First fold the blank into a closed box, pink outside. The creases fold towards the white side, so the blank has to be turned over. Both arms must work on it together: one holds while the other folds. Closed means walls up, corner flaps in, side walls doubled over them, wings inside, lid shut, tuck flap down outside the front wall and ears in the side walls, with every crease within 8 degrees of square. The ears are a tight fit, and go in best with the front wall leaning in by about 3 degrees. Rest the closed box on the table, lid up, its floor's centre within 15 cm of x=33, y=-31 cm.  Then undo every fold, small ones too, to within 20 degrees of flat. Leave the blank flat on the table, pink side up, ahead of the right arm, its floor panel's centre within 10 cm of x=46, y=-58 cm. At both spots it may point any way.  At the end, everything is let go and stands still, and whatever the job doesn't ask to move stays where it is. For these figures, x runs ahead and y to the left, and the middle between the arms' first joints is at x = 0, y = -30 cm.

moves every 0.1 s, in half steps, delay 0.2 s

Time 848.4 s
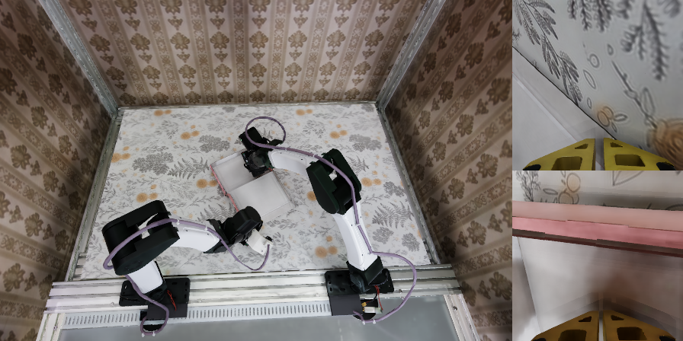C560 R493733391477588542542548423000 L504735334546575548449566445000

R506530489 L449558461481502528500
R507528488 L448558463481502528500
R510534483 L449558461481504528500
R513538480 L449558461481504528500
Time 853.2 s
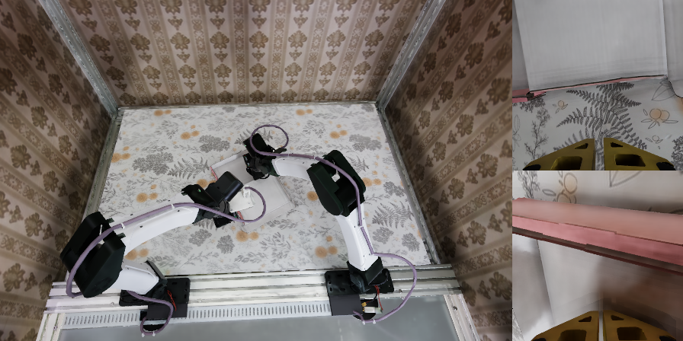C560 R493734392471581550538558428000 L478717340517593533543524413000

R527548458484498485500 L478474529484448488500
R527548458484498485500 L480474530484448488500
R527548458484498485500 L480476530484448488500
R527548458484498485500 L481478531486448489500
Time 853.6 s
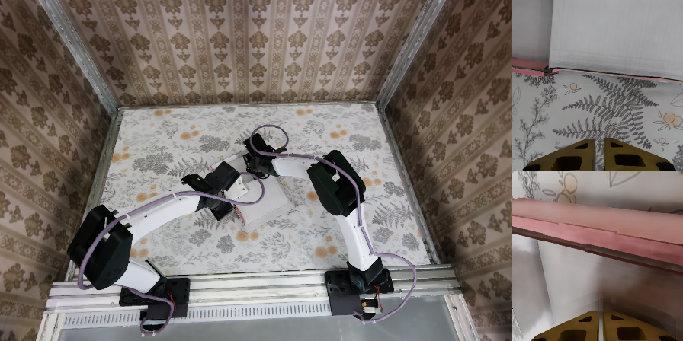C560 R493734392471581550538558428000 L474717344512595528564514425000

R527548458484498485500 L481478531486448489500
R527548458484498485500 L483478532486448492500
R527548458484498485500 L482478534486448492500
R527548458484498485500 L485480534486448492500
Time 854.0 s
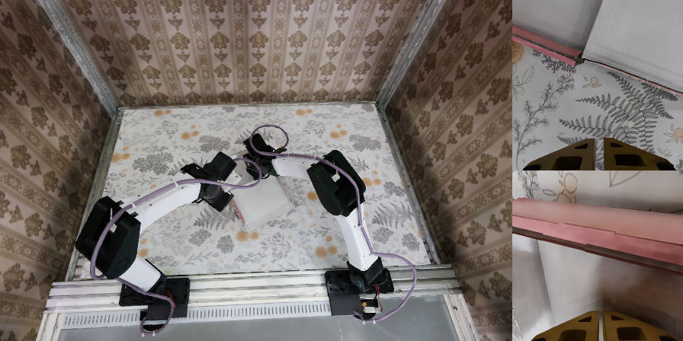C560 R493734392471581550538558428000 L470718349508597523582507443000

R527548458484498485500 L483480532486446492500
R527548458484498485500 L486482532485446494500
R527548458484498485500 L486482532486446495500
R527548458484498485500 L487484533486446495500
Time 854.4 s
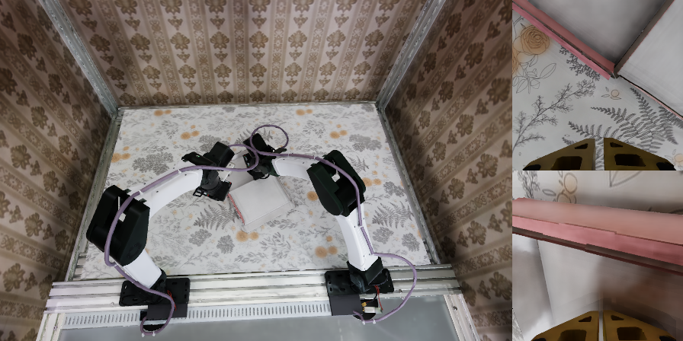C560 R493734392471581550538558428000 L468719354505598518594501466000

R527548458484498485500 L489484532486446495500
R527548458484498485500 L490486533485446496500
R527548458484498485500 L491486531487446498500
R527548458484498485500 L491488531487444498500
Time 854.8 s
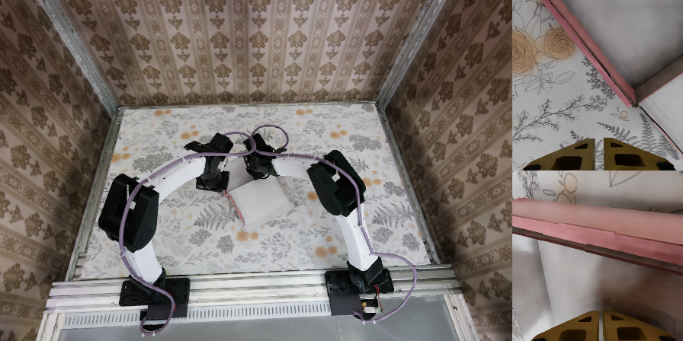C560 R493734392471581550538558428000 L467720359503599513599498487000

R527548458484498485500 L491488528486444499500
R527548458484498485500 L489488527486448499500
R527548458484498485500 L490486523487452500500
R527548458484498485500 L489486514489460502500
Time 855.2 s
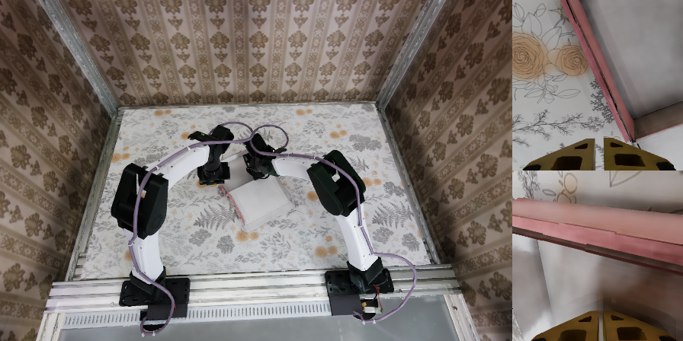C560 R493734392471581550538558428000 L467721365501600507599498513000

R527548458484498485500 L491482506492472501500
R527548458484498485500 L491482506492474501500
R527548458484498485500 L490482507492474501500
R527548458484498485500 L490484513492472501500
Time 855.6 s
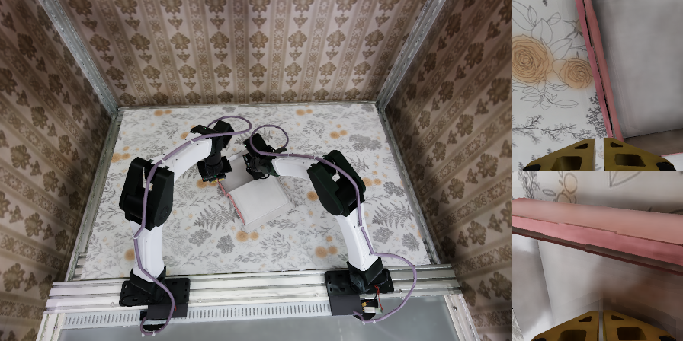C560 R493734392471581550538558428000 L467722368500600503595499532000

R527548458484498485500 L490486513490472503500
R527548458484498485500 L491486506492478501500
R527548458484498485500 L490482500493486502500
R527548458484498485500 L489480494494492501500
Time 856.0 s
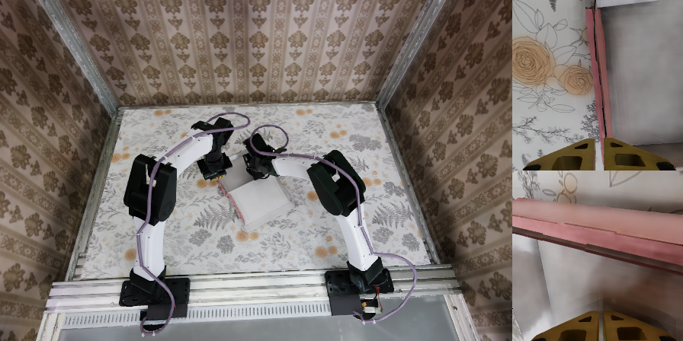C560 R493734392471581550538558428000 L467723372500600501590499543000

R527548458484498485500 L491480496496494502500
R527548458484498485500 L491480498
R527548458484498485500 L491480498
R527548458484498485500 L491484498
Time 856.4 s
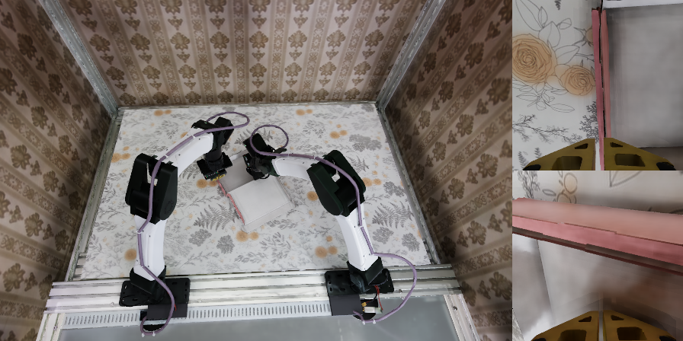C560 R493734392471581550538558428000 L467723371500600500589500545000

R527548458484498485500 L494490495
R527548458484498485500 L496496495
R527548458485498486500 L500496497
R527548458484498485500
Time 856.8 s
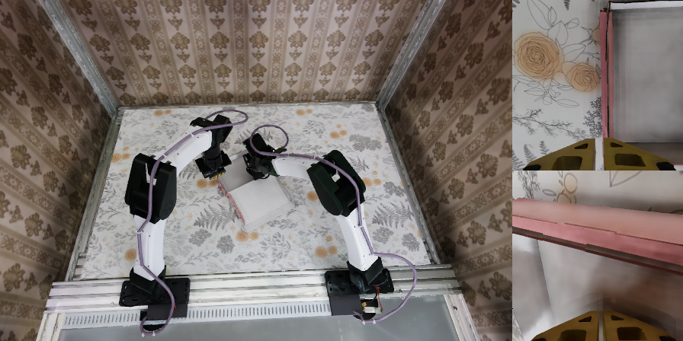C560 R493734392471581550538558428000 L466721371500600498588501547000

R527548458484498485500
R527548458484498485500 L502498504
R527548458484498485500
R527548458484498485500
R527548458484498485500
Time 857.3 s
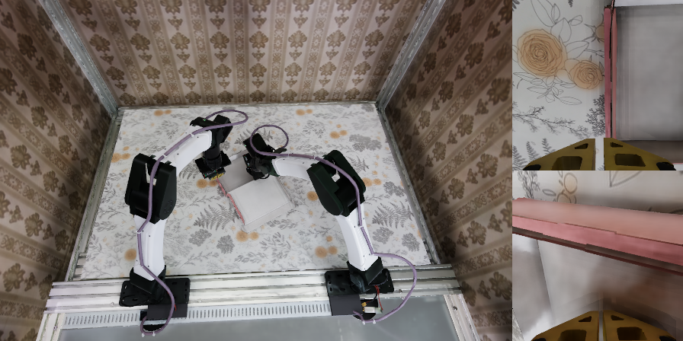C560 R493734392471581550538558428000 L466721371500600498588501547000

R527548458484498485500
R527548458484498485500 L500510507
R527548458484498485500 L500522513
R527548458484498485500 L501532518500502500500
R527548458484498485500 L500540523
R527548458484498485500 L502532524
R527548458484498485500 L502518521505504496500
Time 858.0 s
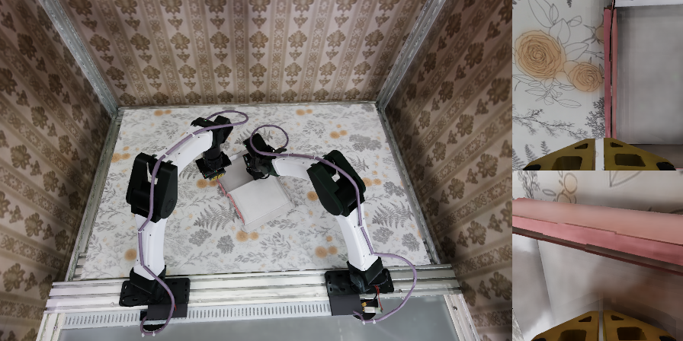C560 R493734392471581550538558428000 L466724371499600496588503547000

R527548458484498485500 L503508520507504498500
R527548458484498485500 L502512517507504498500
R527548458484498485500 L502518514505504496500
R527548458484498485500 L502524511504504498500
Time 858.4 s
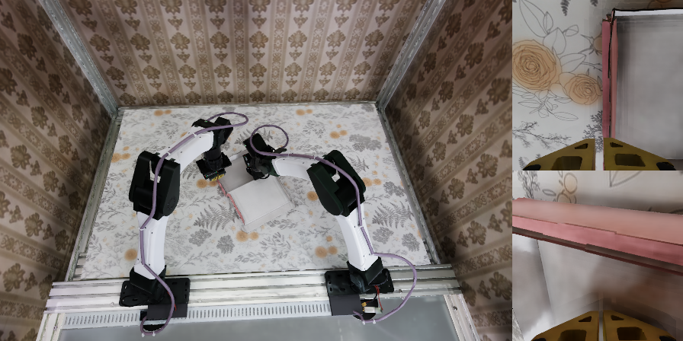C560 R493734392471581550538558428000 L466725372499600496588503547000

R527548458484498485500 L501530508
R527548458484498485500 L499532504
R527548458484498485500 L497538500
R527548458484498485500 L497540498
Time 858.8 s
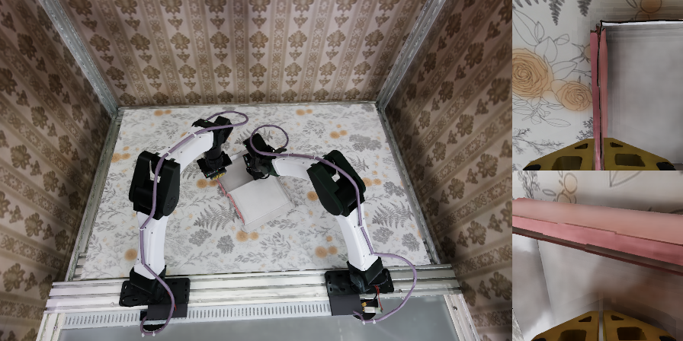C560 R493734392471581550538558428000 L466726374500600499588500547000

R527548458484498485500 L495538496
R527548458484498485500 L497532498
R527548458484498485500 L497526498
R527548458484498485500 L496524499
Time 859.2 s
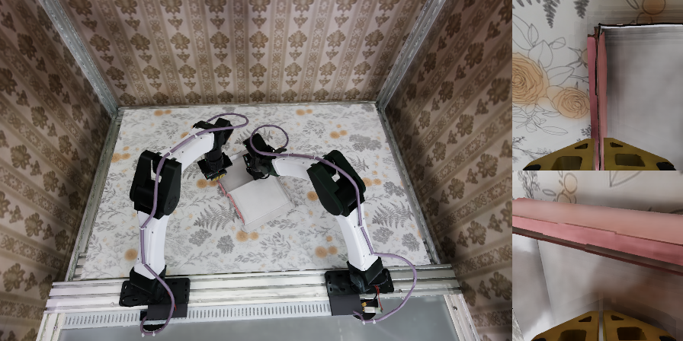C560 R493734392471581550538558428000 L466728374500600499588501547000

R527548458484498485500 L495524496
R527548458484498485500 L495524496
R527548458484498485500 L495520496
R527548458484498485500 L497518498
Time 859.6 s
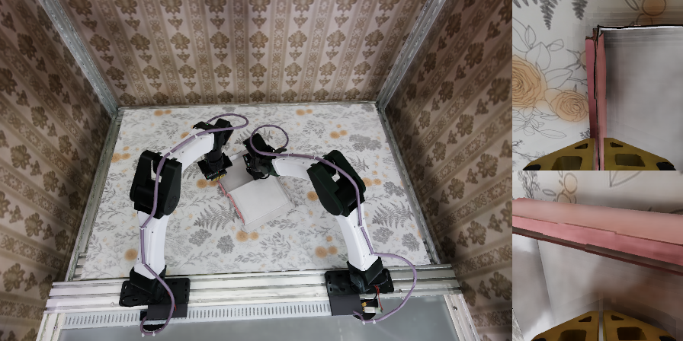C560 R493734392471581550538558428000 L466729374500600499588500547000

R527548458484498485500 L495518496
R527548458484498485500 L495518496
R527548458484498485500 L495518496
R527548458484498485500 L495518494
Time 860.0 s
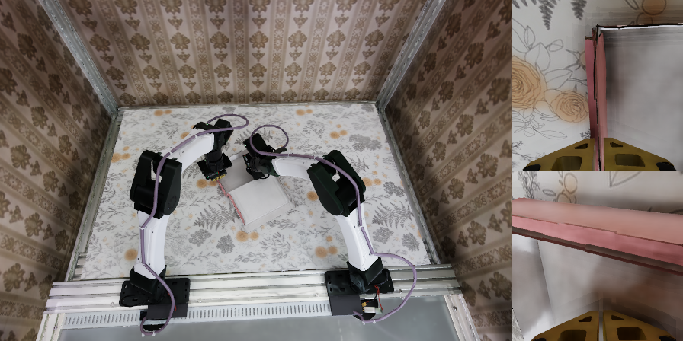C560 R493734392471581550538558428000 L466729374500600499589500546000

R527548458484498485500 L495518494
R527548458484498485500 L490518493
R527548458484498485500 L487518490
R527548458484498485500 L482518487
R527548458484498485500 L478520486
R527548458484498485500 L475520486
R527548458484498485500 L472520484496502505500
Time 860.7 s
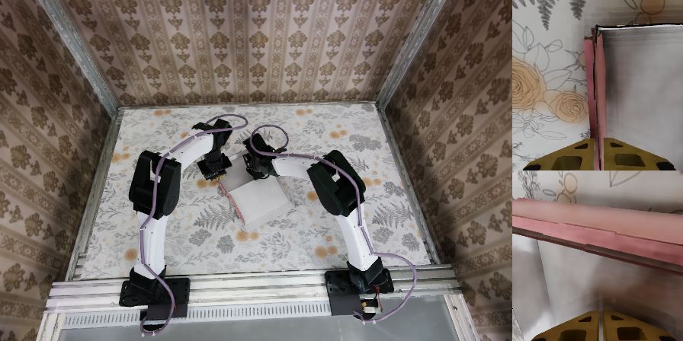C560 R493734392471581550538558428000 L466729374502600500589498546000

R527548458484498485500 L469520481495502506500
R527548458484498485500 L464522481494500508500
R527548458484498485500 L464520481493500510500
R527548458484498485500 L466522482492500511500
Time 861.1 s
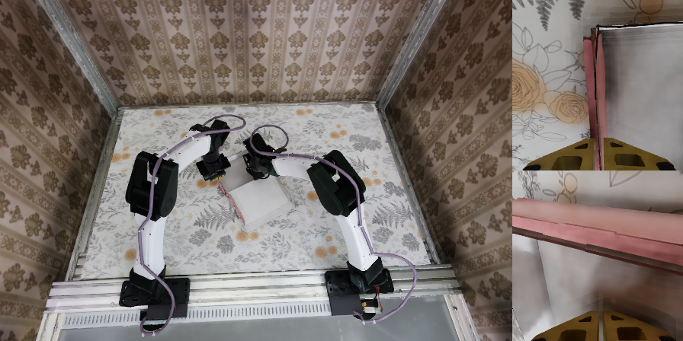C560 R493734392471581550538558428000 L466729374505600502589495545000

R527548458484498485500 L466522479493500512500
R527548458484498485500 L467520480493498512500
R527548458484498485500 L464520481492498514500
R527548458484498485500 L464522481490498513500
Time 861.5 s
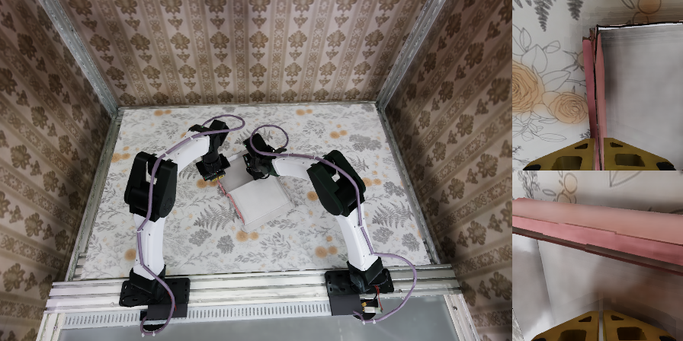C560 R493734392471581550538558428000 L466729374506600503589493545000

R527548458484498485500 L466522479490498513500
R527548458484498485500 L467520480490498513500
R527548458484498485500 L466522479490498513500
R527548458484498485500 L464520481490498513500
R527548458484498485500 L464522481490498513500
R527548458484498485500 L467522480490498513500
R527548458484498485500 L460522480492498514500
R527548458484498485500 L456522479492498514500
R527548458484498485500 L451522478492498514500
R527548458484498485500 L447522477491498516500
R527548458484498485500 L442522477490498517500
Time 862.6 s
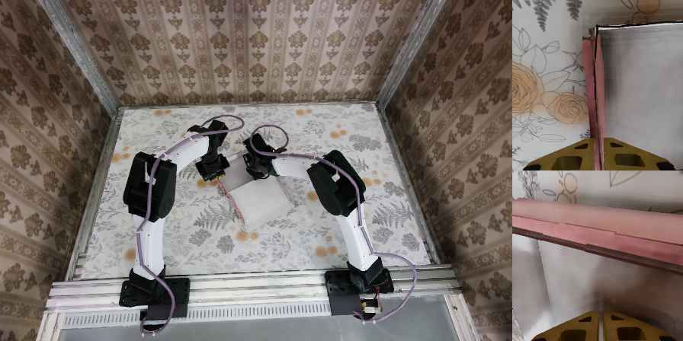C560 R493734392471581550538558428000 L466729374508600503589492544000

R527548458484498485500 L440522477490498517500
R527548458484498485500 L435522476490496520500
R527548458484498485500 L432522474490496520500
R527548458484498485500 L435522476490496523500
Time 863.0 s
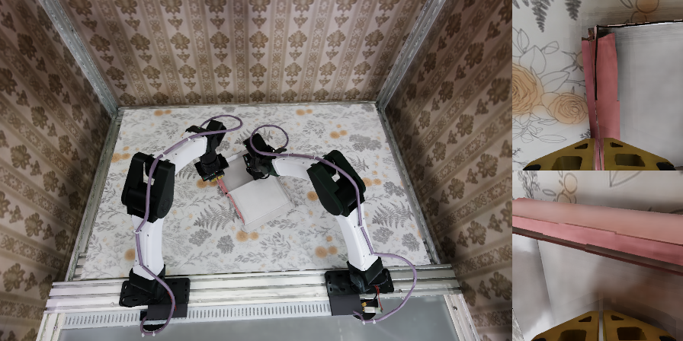C560 R493734392471581550538558428000 L465729374510599503589490544000

R527548458484498485500 L444522481492496521500
R527548458484498485500 L466512492496500515500
R527548458484498485500 L485498496498502509500
R527548458484498485500 L491496496500502507500
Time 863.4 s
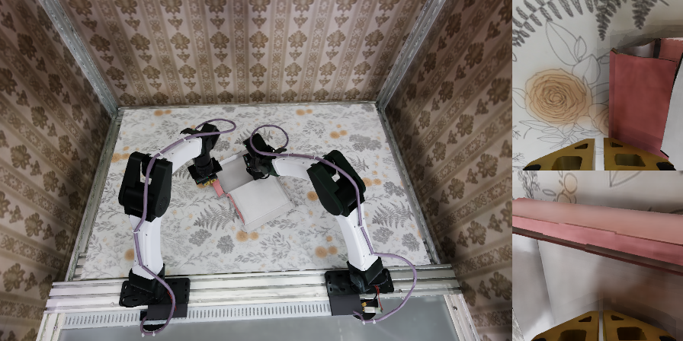C560 R493734392471581550538558428000 L458732371503600498589498546000

R527548458484498485500 L491494496500502507500
R527548458484498485500 L492496494
R527548458484498485500 L495496494
R527548458484498485500 L498496493
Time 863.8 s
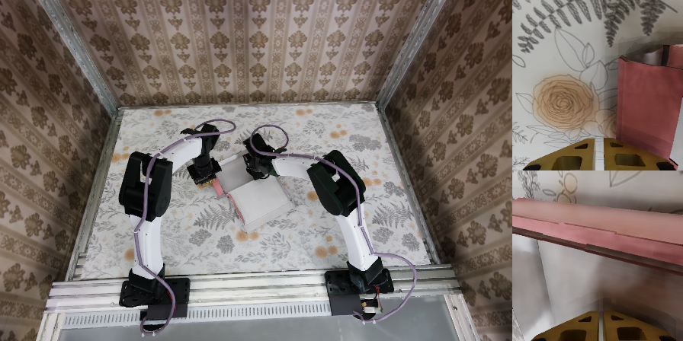C560 R493734392471581550538558428000 L457732371501600499589500546000

R527548458484498485500 L501496496
R527548458484498485500 L501496498
R527548458484498485500 L501496498
R527548458484498485500 L502496501
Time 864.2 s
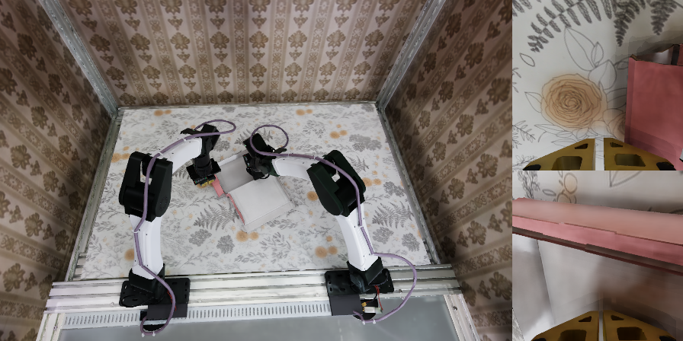C560 R493734392471581550538558428000 L456732371499600498589501546000

R527548458484498485500 L502496501
R527548458484498485500 L502496501
R527548458484498485500 L502496501
R527548458484498485500 L500496503
R527548458484498485500 L500496503
R527548458484498485500 L502496501
R527548458484498485500 L502496501
R527548458484498485500 L502496501
R527548458484498485500 L502496501
R527548458484498485500 L502496501
R527548458484498485500 L502496501
R527548458484498485500 L500496503
R527548458484498485500
R527548458484498485500 L502496501
R527548458484498485500
R527548458484498485500
R527548458484498485500 L509472494
R527548458484498485500 L517448488
R527548458484498485500 L530440497
R527548458484498485500 L543442513
